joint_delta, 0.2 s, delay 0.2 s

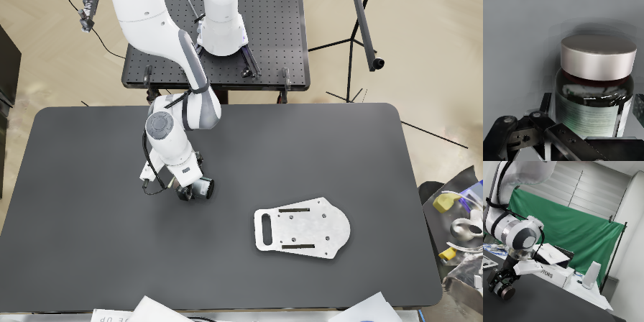R joints -39 42 26 -122 -21 158 -74, 553 -77 23, 3 14 -99, -96 26 1, 83. Camera 1020 72 1102, -46 0 -89, 0 100 0

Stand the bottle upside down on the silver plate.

R777470314554354384753500
